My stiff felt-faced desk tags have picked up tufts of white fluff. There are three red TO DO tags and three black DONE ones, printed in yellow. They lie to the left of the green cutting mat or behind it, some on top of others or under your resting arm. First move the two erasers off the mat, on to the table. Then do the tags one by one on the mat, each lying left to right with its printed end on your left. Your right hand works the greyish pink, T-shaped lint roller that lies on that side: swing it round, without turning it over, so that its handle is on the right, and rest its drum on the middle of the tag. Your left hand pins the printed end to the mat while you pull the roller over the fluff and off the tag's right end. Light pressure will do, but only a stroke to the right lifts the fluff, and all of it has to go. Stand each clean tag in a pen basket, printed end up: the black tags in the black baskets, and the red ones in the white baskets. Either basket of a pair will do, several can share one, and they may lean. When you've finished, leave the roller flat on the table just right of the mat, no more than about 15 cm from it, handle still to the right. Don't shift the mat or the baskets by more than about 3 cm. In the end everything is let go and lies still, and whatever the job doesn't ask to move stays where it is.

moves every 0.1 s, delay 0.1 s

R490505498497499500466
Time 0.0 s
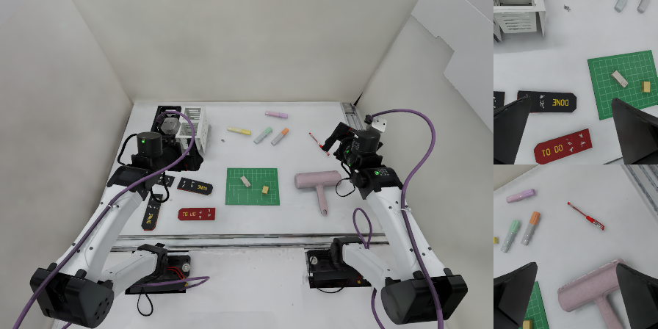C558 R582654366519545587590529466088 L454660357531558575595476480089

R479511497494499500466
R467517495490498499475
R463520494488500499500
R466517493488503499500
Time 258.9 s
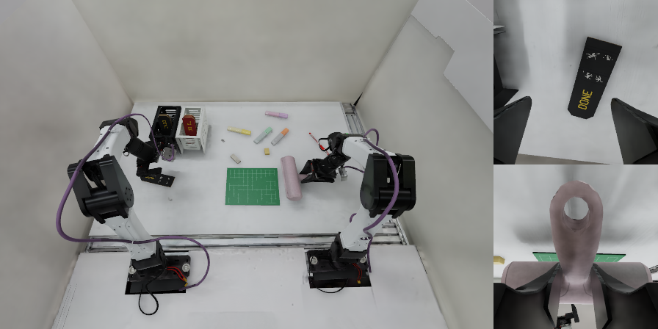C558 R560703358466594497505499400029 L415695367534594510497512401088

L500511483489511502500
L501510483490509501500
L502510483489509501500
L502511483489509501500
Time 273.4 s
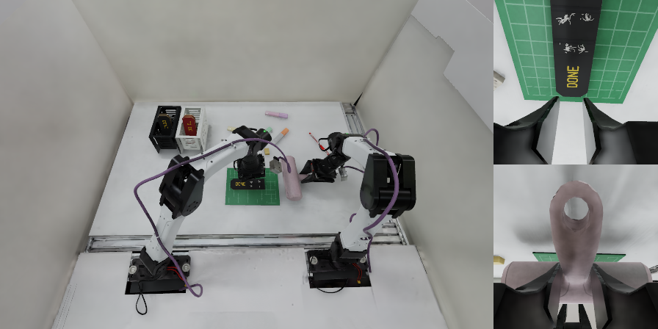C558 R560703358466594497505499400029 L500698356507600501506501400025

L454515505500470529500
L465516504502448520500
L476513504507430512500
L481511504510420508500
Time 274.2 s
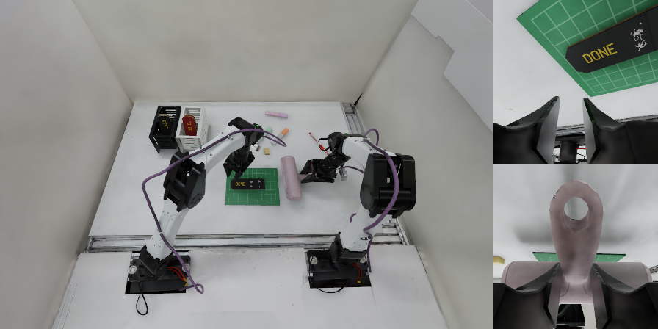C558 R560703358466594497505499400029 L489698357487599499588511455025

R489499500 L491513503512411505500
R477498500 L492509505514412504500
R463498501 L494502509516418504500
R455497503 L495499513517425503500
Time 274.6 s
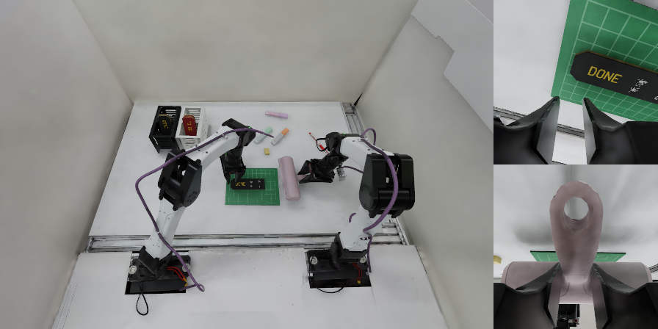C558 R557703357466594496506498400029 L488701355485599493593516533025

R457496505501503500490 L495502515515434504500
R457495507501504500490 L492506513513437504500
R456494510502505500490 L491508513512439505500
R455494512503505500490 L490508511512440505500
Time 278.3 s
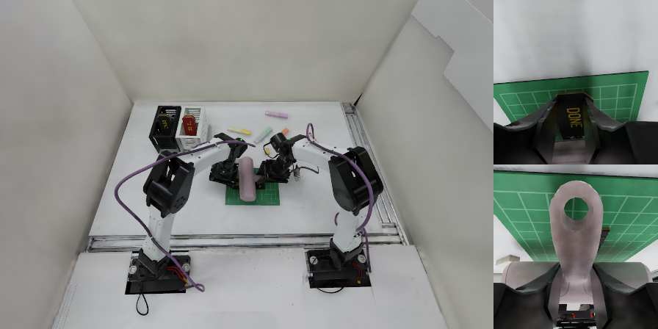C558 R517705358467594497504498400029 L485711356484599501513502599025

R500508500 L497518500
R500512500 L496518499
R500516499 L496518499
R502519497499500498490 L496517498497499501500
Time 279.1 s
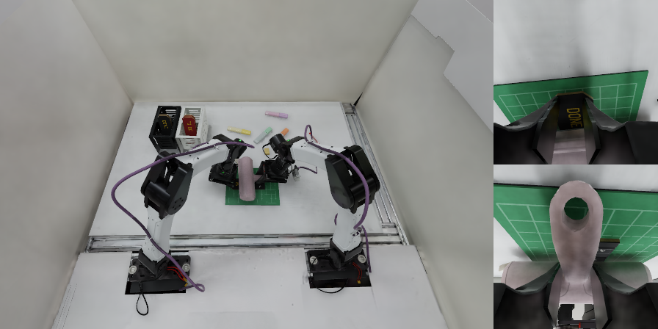C558 R516709360467595499504500400029 L485711356485599502513500599025

R510518492498500491490 L496517499497499501500
R513519492498500491490 L496517499
R516521492498500490490 L497517499
R520521492498500490490 L497517499
R524521492498500490490 L496517499
R528521491498500490490 L497517499
R530521490498499490490 L497517499
R533521490498499489490 L497517499
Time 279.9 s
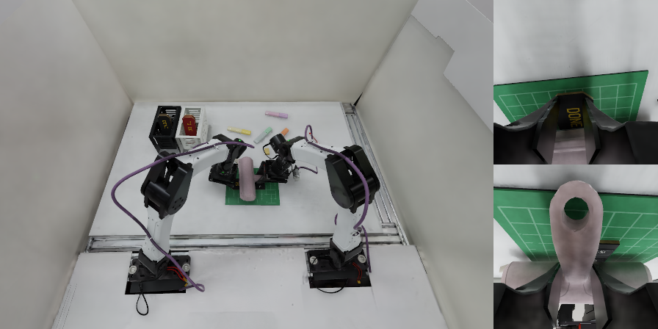C558 R517709360467594498504500400029 L485711356486599502513500599025

R535520491499499488490 L497517499
R539520491499499487490 L497517499
R543520491499499487490 L497517499
R546519491499500486490 L496517499
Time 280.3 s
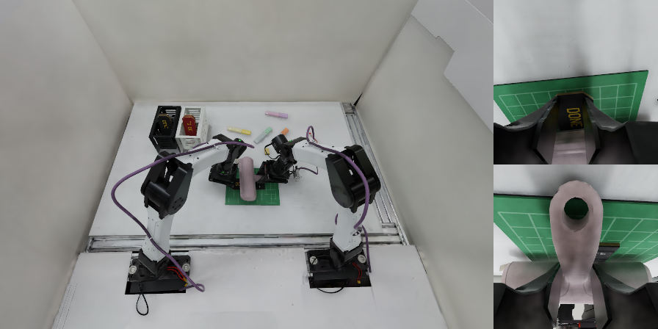C558 R517709361464593498505500400029 L485711356486599502513500599025

R548519490499500485490 L497517499
R548519490499499484490 L497517499
R547519489499499484490 L496517499
R547519489499499484490 L497517499
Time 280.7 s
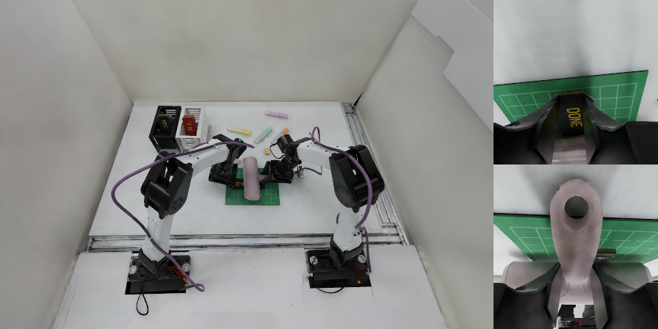C558 R521710361463593498504500400029 L485711356486599502513500599025

R547518489499499484490 L497517499
R548518489499499484490 L497517499
R547519488499499484490 L497517499
R547519487498499484490 L496517499
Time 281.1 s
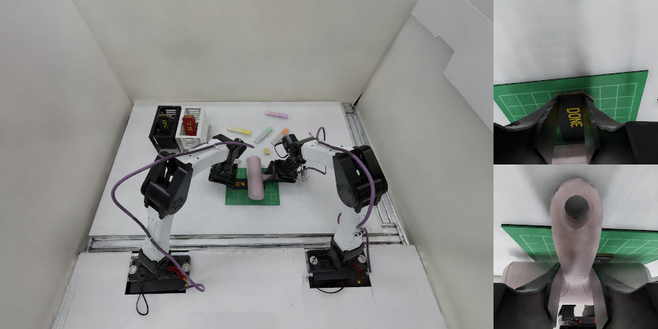C558 R525710361463593499504500400029 L485711356486599502513500599025

R547519487498499484490 L497517499
R546519487498499484490 L497517499
R546519486498499484490 L497517499
R546519486498499484490 L496517499
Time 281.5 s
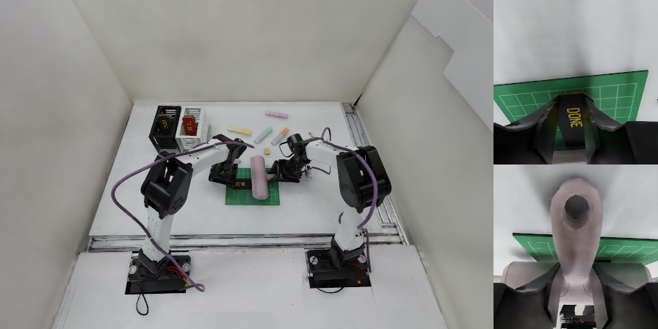C558 R529710362463593500504501400029 L485711356486599502513500599025

R546519486498498484490 L496517499
R547516485497498486490 L497517499
R549514485497498488490 L497517499
R550510484497498491490 L497517499
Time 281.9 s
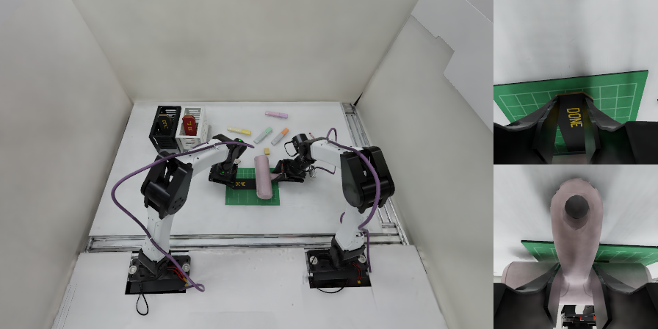C558 R534710363463593500503502400030 L485711356486599502513500599025

R547507483497498495490 L497517499
R540499482497496497490 L499507500
R535492482498495499490 L501497500
R536484483498494499490 L501491500
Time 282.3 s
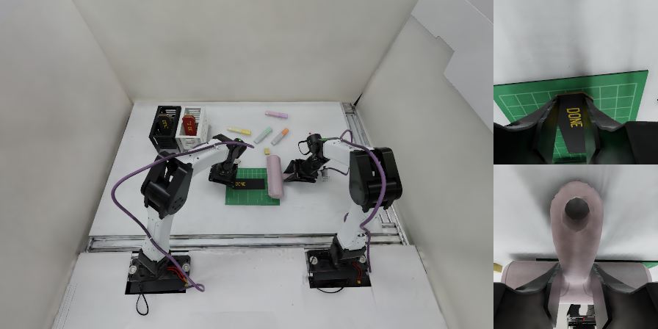C558 R547710363465594500500500400030 L485711356486599502513500599025

R537477483498495499490 L501485500
R535473485498495500490 L501481500
R522476488499495500490 L501482500
R510483488499494500490 L503487499499497493540
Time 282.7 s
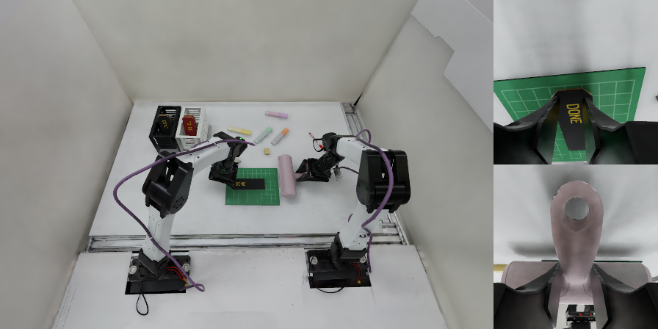C558 R559707362466594500500499400029 L485709357485599500513502599025

R501490486498495500490 L506490498499495487540
R498492486498495500490 L509491499499494480540
R498492488499496500490 L513488501500492475520
R498492490499497500490 L518482505502492471515
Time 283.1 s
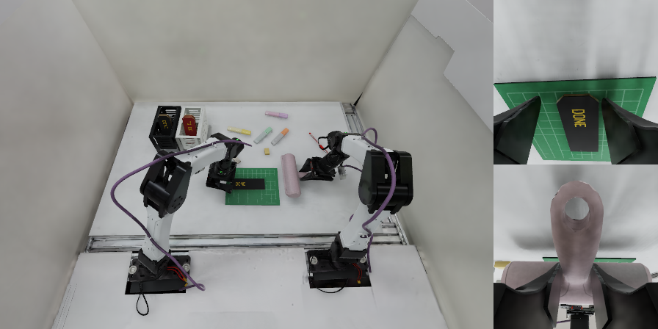C558 R561705362466594499501499400029 L484711355488599496510505599067

R498493491 L522480506503493469506
R498496493 L524481506503493468500
R498499495 L525481507502493468500
R499502497 L523485508503495475500
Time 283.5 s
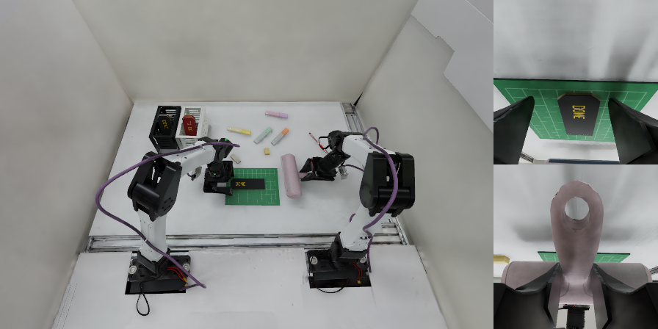C558 R561703360466594498504499400029 L485711354512599495502505600082

R500503498 L520488509504497481500
R500503499 L517487508504498487500
R500503499 L514489506503498490500
R500503499 L511492505502498492500
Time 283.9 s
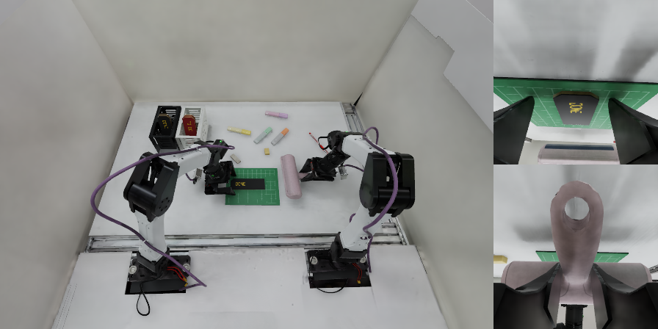C558 R560702359466594497504499400029 L488712355524597496501504600082

R500503499 L510493504502498493500
R500502499 L509495503501498493500
R500502500 L508497502501498494500
L507499501500498495500
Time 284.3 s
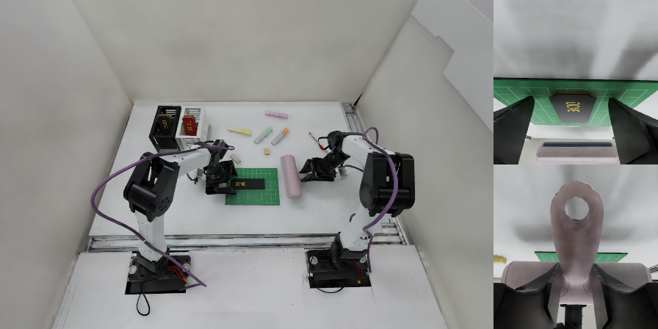C558 R560703359466594497504498400029 L489713356526596498501502600082

L506501501500498495500
L506501500500498496500
L505501499499498496500
L505501499499498497500
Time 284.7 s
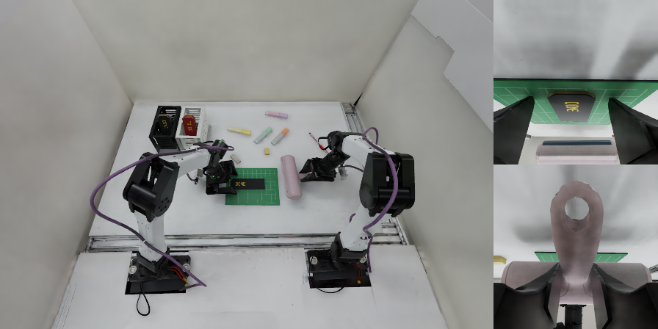C558 R560703359466594497504498400029 L489713356528596498501501600082

L505501499498498497500
L505501499498498497500
L504501499498498497500
L504501498498499497500
L503500498
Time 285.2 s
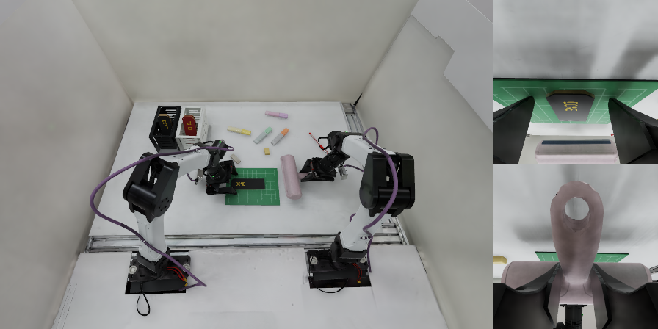C558 R560703359466594497504499400029 L489713356529596499500501600082

L503500498
L502500498
hold
hold
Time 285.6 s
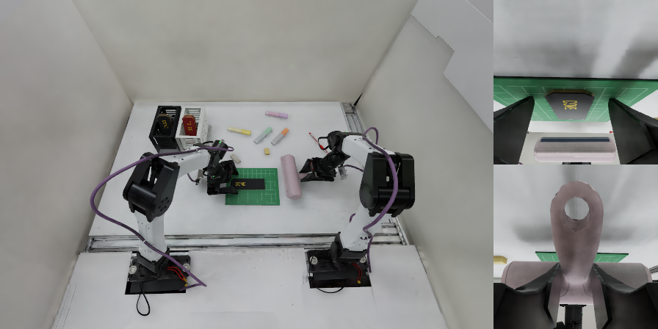C558 R560703359466594497504499400029 L490713356531595499499501600082

hold
hold
L499500499500500501460
L499500499500500501460
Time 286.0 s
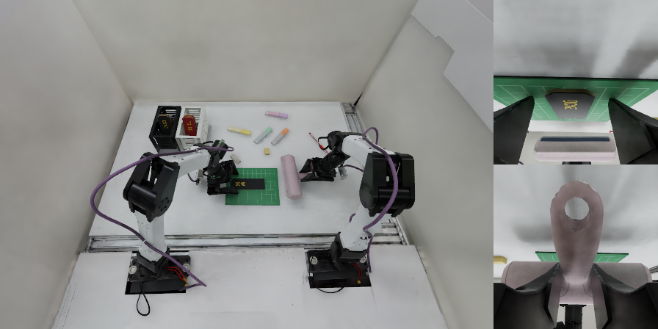C558 R560703359466594497504499400029 L491713356531595499499501600077

L499500499500500501469
L499500499500500501491
L499500499500500501491
L499500499500500501491
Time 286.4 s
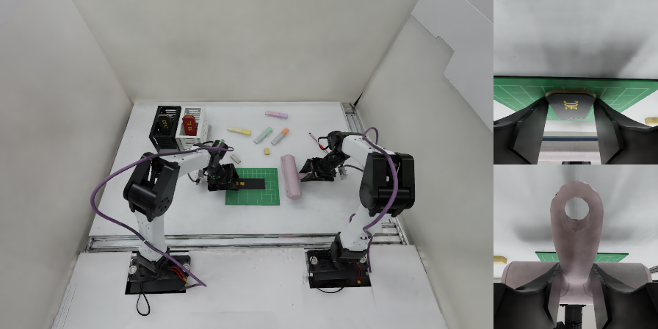C558 R560703359466594497504499400029 L491713356532595499499502600049

L500491499
L500481499
L500469507506504499490
L500457517513507497490
L502458521515507496490
L503447530522509494490
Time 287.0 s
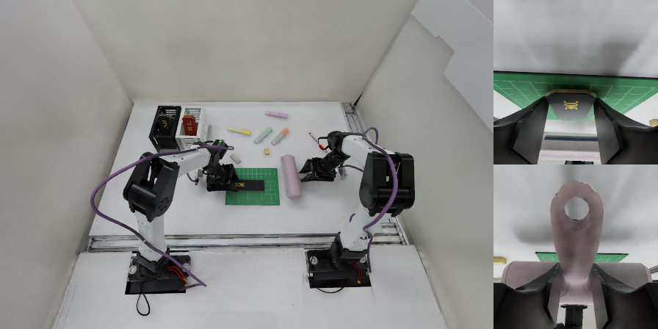C558 R560703359466594497504498400029 L490711355530595496502504600049

L501440536526510494490
L499444535524509494490
L497440538527510495490
L495438538529511495490
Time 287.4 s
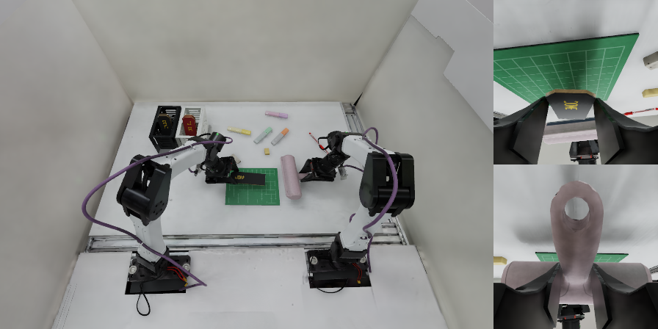C558 R560703359466594497504498400029 L490702360534594506510491599049

L495444533526510496490
L493439535529510496490
L491435537530511497490
L492439534529509497490
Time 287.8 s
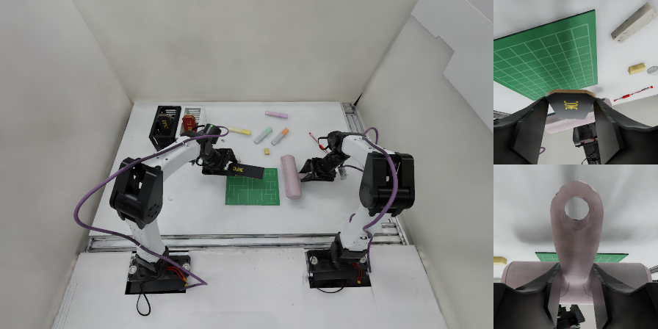C558 R560703359466594497504498400029 L488694365536592515518477596049

L490434537531509498490
L488432536533510499490
L490437534530509499490
L486433536533509500490
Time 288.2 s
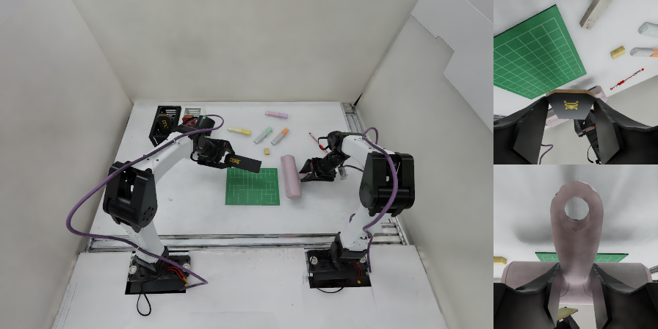C558 R560703359466594497504498400029 L486685371538589526526463589049

L484431536534509502490
L485436532531508502490
L482430534534508503490
L480428534535508504490
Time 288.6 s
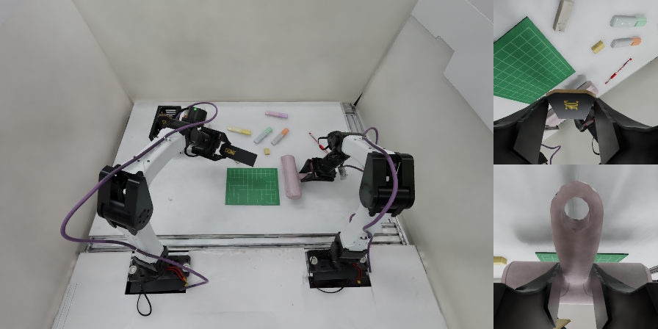C558 R560703359466594497504498400029 L482677376538585535533451581049

L481434530532507504490
L478430531534507505490
L475428531535507507490
L480435527531506505490
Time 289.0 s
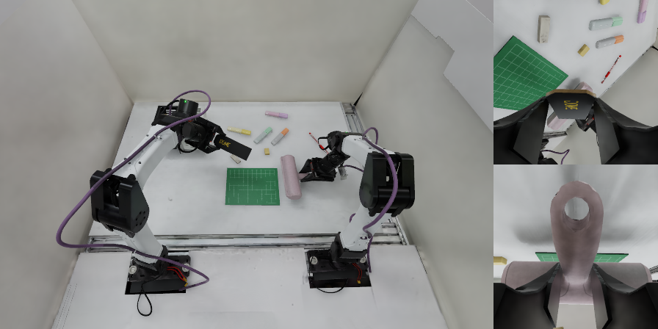C558 R560703359466594497504498400029 L477668381538580547542440568049

L484439524528504504490
L482437524529505506490
L476433526532506509490
L477435525531504507490
